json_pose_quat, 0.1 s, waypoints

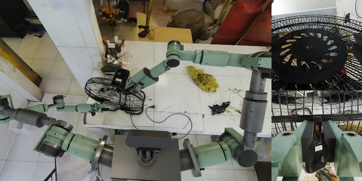R 317 102 464, 5 58 -81, 14 80 58, 9. L 274 249 252, 5 -99 9, 11 -9 -99, 75. Camera -114 37 1235, 47 3 -88, 6 -100 0
{"right": {"position": [0.317, 0.102, 0.464], "rotation": [0.003, 0.073, 0.949, 0.306], "gripper": 0.009}, "left": {"position": [0.274, 0.249, 0.252], "rotation": [0.058, 0.021, 0.673, -0.737], "gripper": 0.075}}

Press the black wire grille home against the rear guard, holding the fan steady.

{"right": {"rotation": [-0.002, 0.075, 0.950, 0.302], "gripper": 0.000}, "left": {"position": [0.273, 0.231, 0.262], "rotation": [0.064, 0.033, 0.666, -0.743]}}
